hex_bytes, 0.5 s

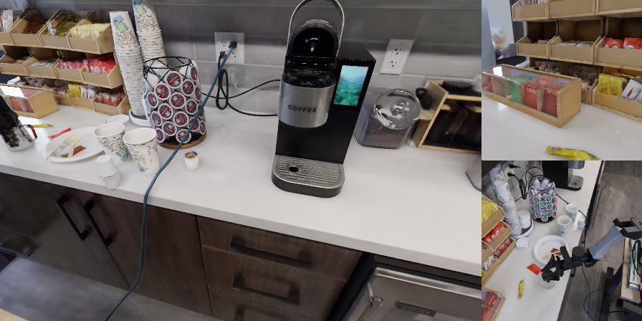R -787 346 724, -35 -2 94, 94 0 35, 48. Camera 453, 0 59 81, 100 0 0

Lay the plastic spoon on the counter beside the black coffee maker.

ADD83A7D08018CA7F55B4
